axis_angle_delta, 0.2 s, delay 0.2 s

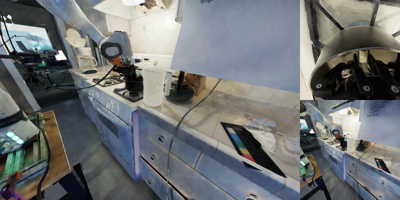R 633 -127 56, 25 4 -97, -19 98 -1, 27. Camera 203 -699 312, 64 60 -48, 69 -72 2

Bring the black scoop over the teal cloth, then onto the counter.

position: -0.4 0.1 9.8; rotation: 0.25 -0.97 0.03 4.1; gripper: 0.0
